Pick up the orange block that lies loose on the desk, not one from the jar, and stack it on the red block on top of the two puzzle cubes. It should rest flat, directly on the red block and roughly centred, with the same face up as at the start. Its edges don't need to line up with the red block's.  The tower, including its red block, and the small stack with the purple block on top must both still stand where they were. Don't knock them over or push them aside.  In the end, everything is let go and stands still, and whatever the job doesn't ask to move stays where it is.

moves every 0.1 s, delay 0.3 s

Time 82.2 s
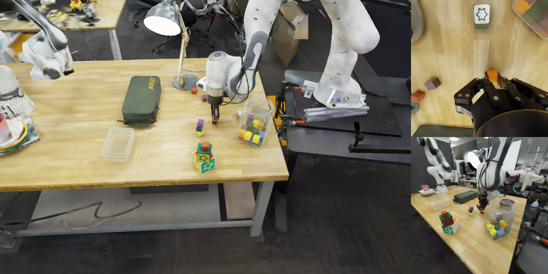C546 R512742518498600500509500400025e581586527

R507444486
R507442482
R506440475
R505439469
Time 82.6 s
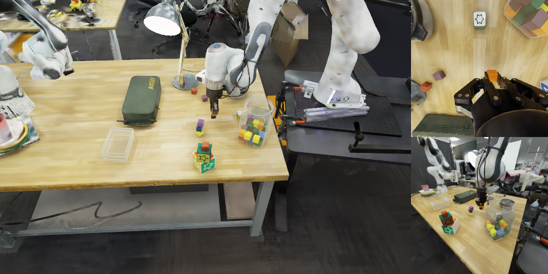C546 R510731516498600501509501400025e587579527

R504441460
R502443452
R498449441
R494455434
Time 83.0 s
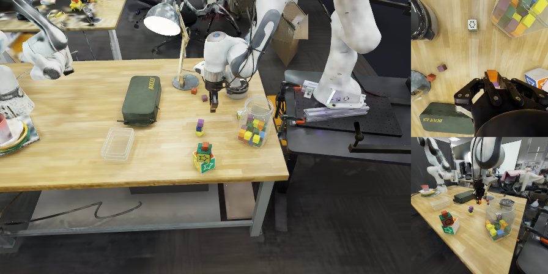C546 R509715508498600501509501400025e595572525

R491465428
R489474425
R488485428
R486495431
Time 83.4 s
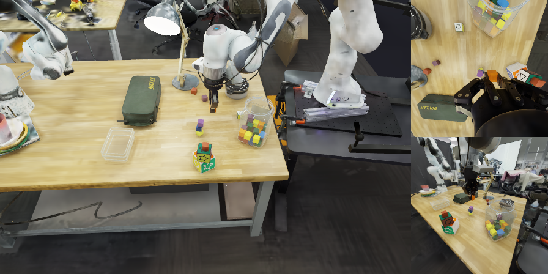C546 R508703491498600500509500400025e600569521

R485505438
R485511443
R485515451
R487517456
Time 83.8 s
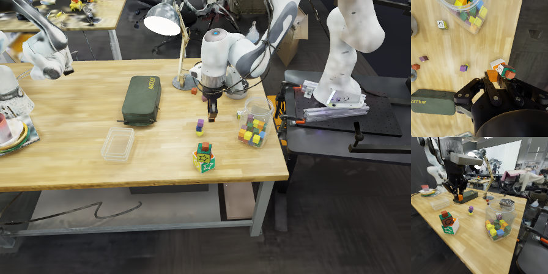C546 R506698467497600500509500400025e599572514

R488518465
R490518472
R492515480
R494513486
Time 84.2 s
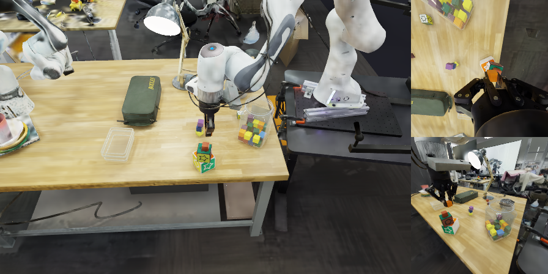C546 R503703454498600500509500400025e594578508

R496506491
R497502493
R497498495
R499498495
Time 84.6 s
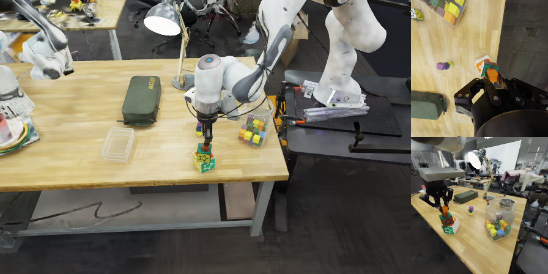C546 R502708450498600501508501400025e591582505

R499498496
R499498496
R499498496
R500499497
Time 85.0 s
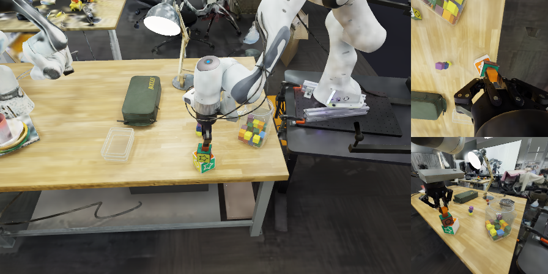C546 R502708450498600501508501400025e590583505

hold
hold
hold
hold
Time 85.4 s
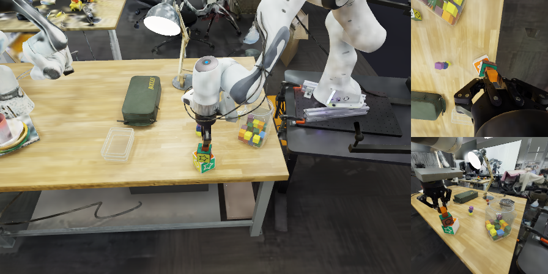C546 R502708449500600501508501400025e590584504

hold
hold
hold
R499501501
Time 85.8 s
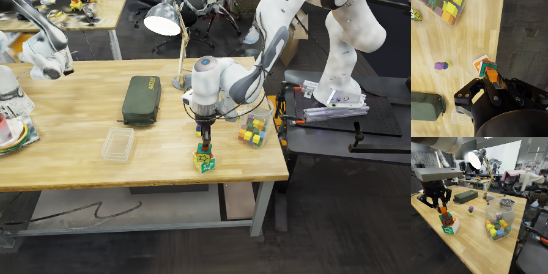C546 R501708449500600501508501400025e590584505

R498502502
R498503502
R498503501
R498503500499499500525
R498502500499499500525
R498502500499499500525
R498501499499499500517
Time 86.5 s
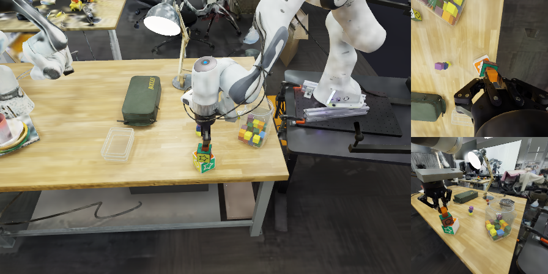C546 R501708449500600501508501400025e589584505

R498501499499499500508
hold
hold
hold
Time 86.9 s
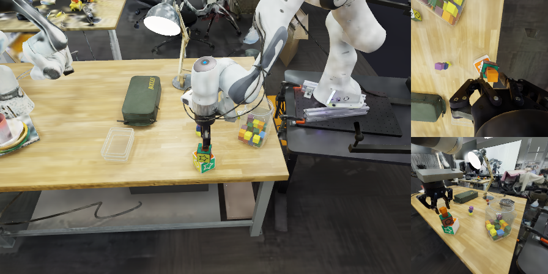C546 R501708450500600501508501400050e589584505

hold
hold
hold
hold
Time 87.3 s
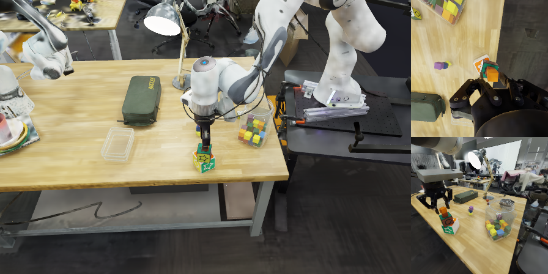C546 R501709450500600500509500400050e589585505

R501493499500500500515
R501487499500500500515
R501474499500500500527
R503463500500501500518
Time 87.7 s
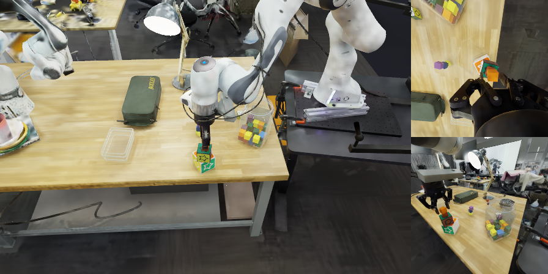C546 R501708450500600500509500400053e589584505

R505454502500501499522
R507449504501501499516
R509453505501500498507
R509460505
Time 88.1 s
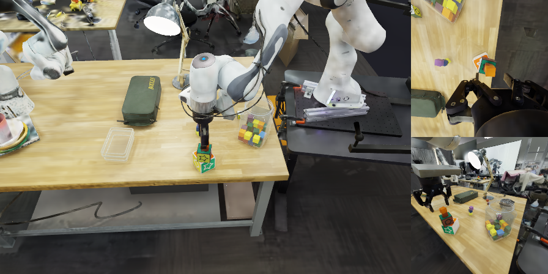C546 R499702448499600499509499400080e590583506

R510474505
R509486505
R508493505
R508496505
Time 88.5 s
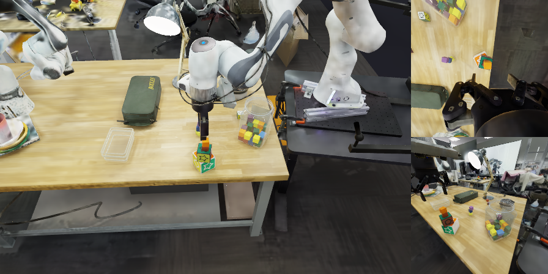C546 R499691448499600499509500400087e593579507

R508497504
R508496504
R507496503
R505496503
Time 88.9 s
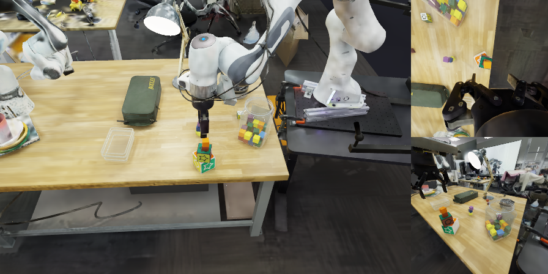C546 R499690448499600500509500400087e594578508

R504497502
R503498502
R503500502
R502501501
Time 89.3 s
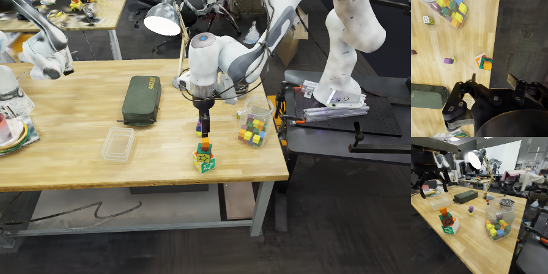C546 R500689449500600500509500400087e595577508

hold
hold
hold
hold
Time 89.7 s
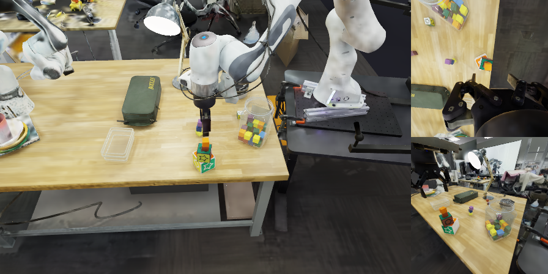C546 R501688449501600500509500400087e595577508

hold
hold
hold
hold
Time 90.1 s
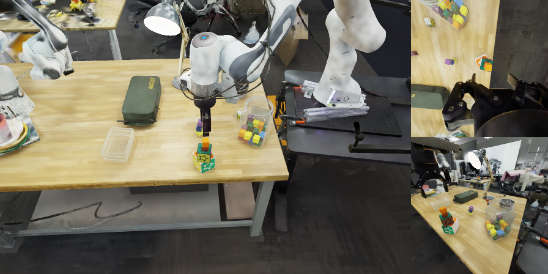C546 R501689449501600500509500400087e595577508

hold
hold
hold
hold
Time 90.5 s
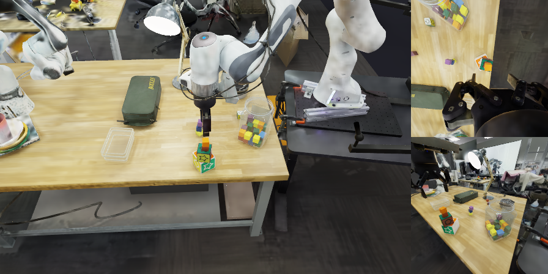C546 R501689449501600500509500400087e595577508

hold
hold
hold
hold
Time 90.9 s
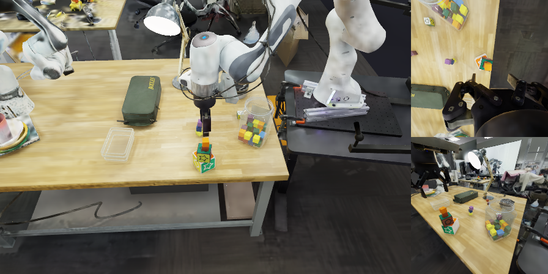C546 R501688449501600500509500400087e595577508

done
